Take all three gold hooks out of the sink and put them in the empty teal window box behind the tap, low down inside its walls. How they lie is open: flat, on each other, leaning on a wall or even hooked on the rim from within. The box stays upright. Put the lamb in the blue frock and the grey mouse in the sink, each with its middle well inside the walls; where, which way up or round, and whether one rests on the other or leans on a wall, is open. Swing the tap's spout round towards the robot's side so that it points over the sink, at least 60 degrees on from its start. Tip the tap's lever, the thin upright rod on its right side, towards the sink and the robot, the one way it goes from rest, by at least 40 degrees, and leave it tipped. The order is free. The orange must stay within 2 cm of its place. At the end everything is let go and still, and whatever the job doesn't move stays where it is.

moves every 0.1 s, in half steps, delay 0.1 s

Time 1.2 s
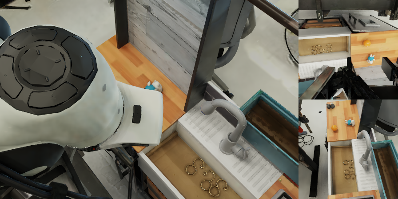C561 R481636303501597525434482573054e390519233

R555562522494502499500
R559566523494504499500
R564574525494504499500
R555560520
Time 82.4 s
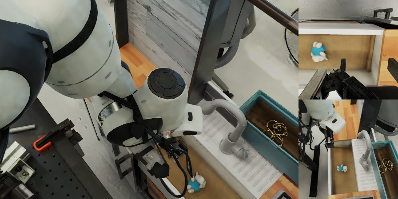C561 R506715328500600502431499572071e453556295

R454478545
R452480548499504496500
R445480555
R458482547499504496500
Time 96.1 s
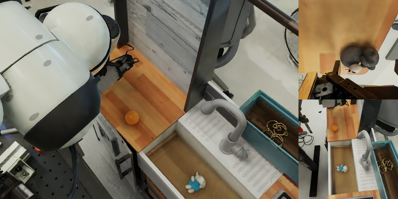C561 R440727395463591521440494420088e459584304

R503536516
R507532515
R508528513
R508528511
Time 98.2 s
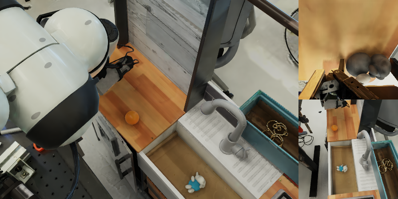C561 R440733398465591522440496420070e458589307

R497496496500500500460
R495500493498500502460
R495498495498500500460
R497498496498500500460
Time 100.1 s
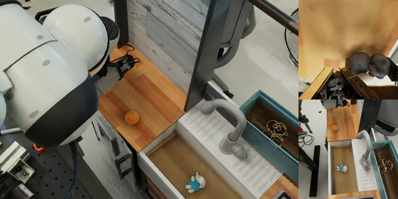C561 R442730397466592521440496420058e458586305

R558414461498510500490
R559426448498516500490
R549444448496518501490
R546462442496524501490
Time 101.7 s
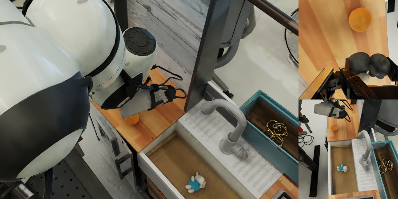C561 R479713368483597520410493456058e461562290

R553492457499530494490
R562494452499534492490
R569498444496536491490
R568500442496536491490
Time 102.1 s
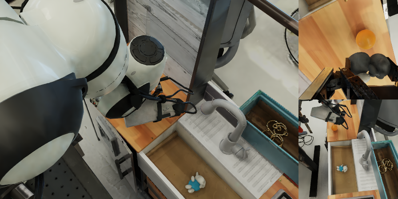C561 R486713361487597519405494468058e461560288

R567502447496536491490
R565504447496536491490
R566504449494536491490
R564506449494536491490
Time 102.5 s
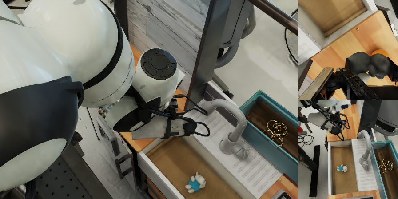C561 R498713349495599516401497488058e460558287

R564506451494536491490
R566508451494536489490
R568510452496534489490
R566530459496532491490
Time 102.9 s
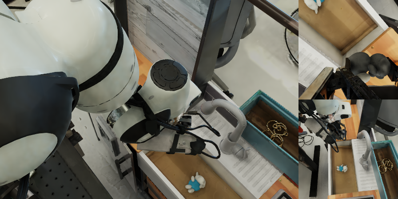C561 R507713340500599512400499505058e460557287

R562548464496530491490
R562566470496526491490
R548592485499518492490
R535614500501510494490
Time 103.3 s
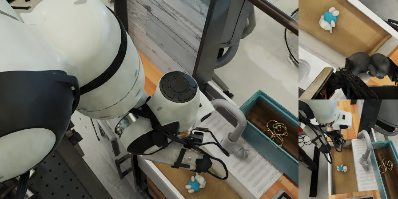C561 R516716329505600506403503522058e460560289

R526626509503506495490
R523632514503504495490
R523632516505502495490
R523624516505500495490
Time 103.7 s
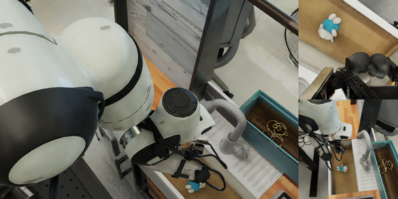C561 R517729327505600505403504526058e464570291

R523596516505500495490
R521586516505500495490
R521574516505500495490
R519570515505500495490
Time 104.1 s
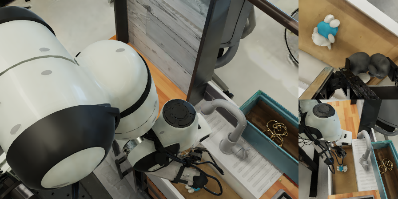C561 R518741328505600505403504526058e467581293

R517564513505500495490
R514560512505500495490
R512556512505500495490
R512552510505500495490
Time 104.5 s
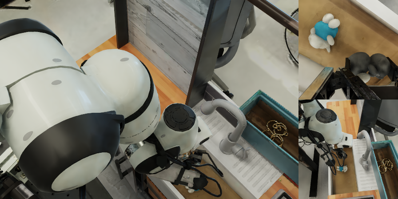C561 R519746328506600505403504526058e467586294

R512550510505500495490
R512550510505500495490
R510548510505500495490
R510542510505500495490
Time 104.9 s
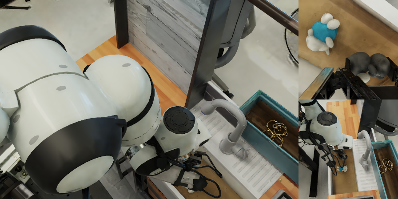C561 R519749328506600505403504526058e468589294

R510536508505500495490
R510532508505500495490
R508528509506500497490
R508528509
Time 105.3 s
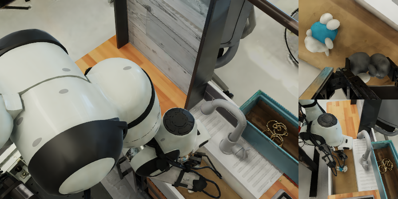C561 R519751328506600505404505526058e468591294

R508528509
R505526507
R501520508
R500512508
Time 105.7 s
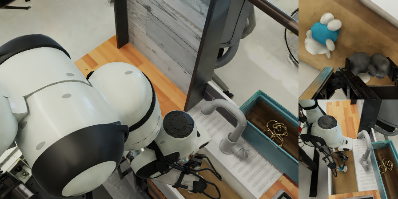C561 R520753328508600506404506527058e468593294

R500502508
R501496504
R500492502
R498494498
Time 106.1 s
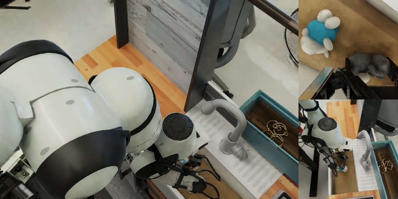C561 R521755329508599508404506526058e469595294

R495494497
R495494497
R495494497
R495496497
R495496497
R495494497
R495496497498500500519
R495496497498500500519
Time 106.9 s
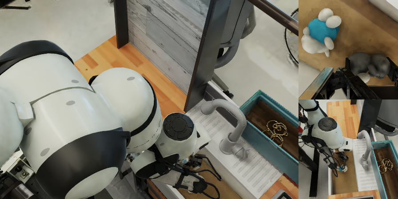C561 R521755329508599508404506526058e469595294

R495496497498500500519
R496496499498500500512
R498496498
hold
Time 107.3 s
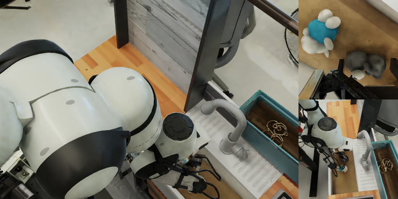C561 R521754329508599508404505526077e469595294

hold
hold
hold
hold
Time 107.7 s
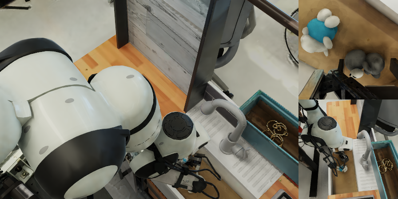C561 R520754330508599508404505526077e469594294

hold
hold
R502474498
R500448500
R498404500
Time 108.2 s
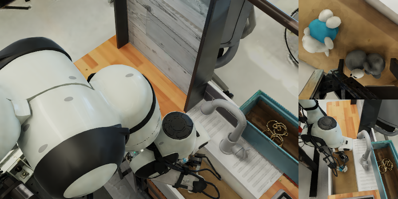C561 R520754329508599507403506526077e468594294

R496368499
R500342492502504502500
R505328485504508501500
R529340468512520498500
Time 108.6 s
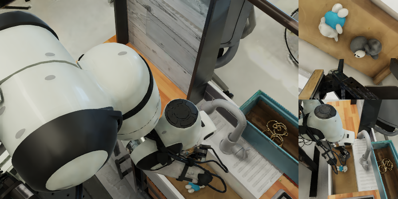C561 R522740330509599508404507526077e467582293

R550356454519530494500
R570382442527538493500
R585402441533542490500
R597414445536544487500
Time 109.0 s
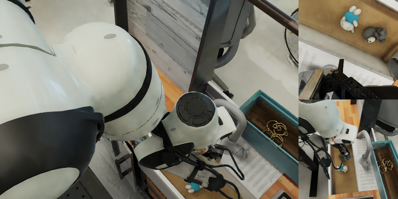C561 R530718325513598512408507538077e465564285

R603420450536544485500
R606420456535542483500
R608418459535542483500
R605428472534538483500
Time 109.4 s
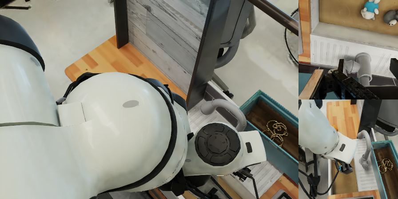C561 R546704315524594525421504561077e469559267

R605436482530536484500
R596448492524530487500
R595474521519522490500
R598498545513514492500
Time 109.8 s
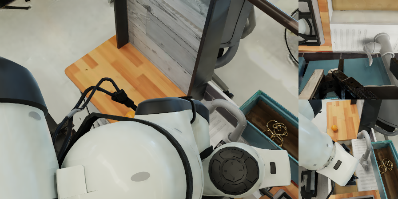C561 R558695309533589531432500573077e471559257

R580512548511508494500
R570532546507506495500
R564544535506506497500
R560552525504504497500
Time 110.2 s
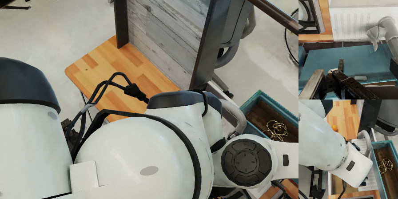C561 R565695315535588533434499575077e473563259

R559554521504504497500
R554546516503504495500
R549542513503504495500
R545536510
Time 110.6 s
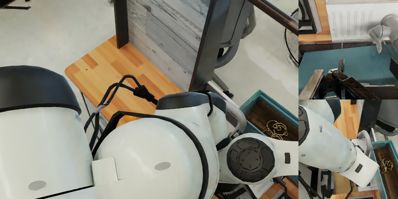C561 R568701318535587533434498575077e475569261

R542532508
R540530507
R538528505
R535530504
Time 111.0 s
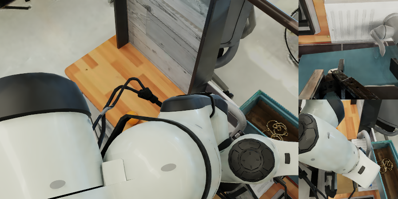C561 R570704320536587534434498576077e476573263

R533530502
R533526500
R530520498
R530514498
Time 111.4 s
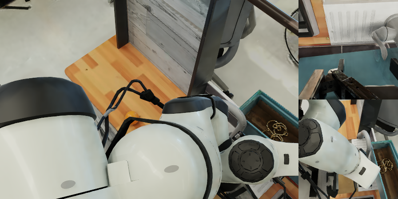C561 R571707320535587534435497576077e477575263

R530510498
R530510498
R528510499
R524510498
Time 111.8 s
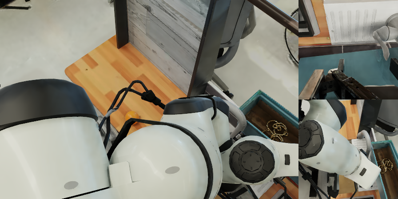C561 R572707320536587534435497576077e477576263

R518508499
R512504500
R507504497
R503502495
